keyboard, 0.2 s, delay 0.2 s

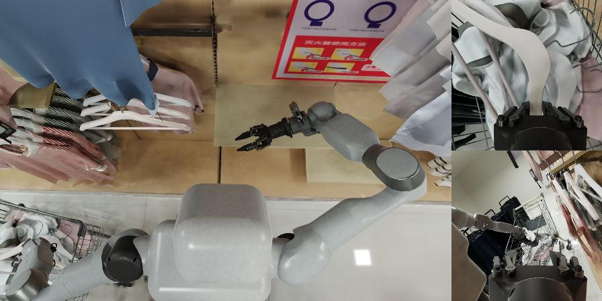R 37 1022 393, -93 25 -26, -9 53 84, 64. L -853 1511 14, -38 92 -6, 49 26 83, 24. Camera 1312, -1 94 34, 100 1 0

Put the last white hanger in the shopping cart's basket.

L> f3 x24
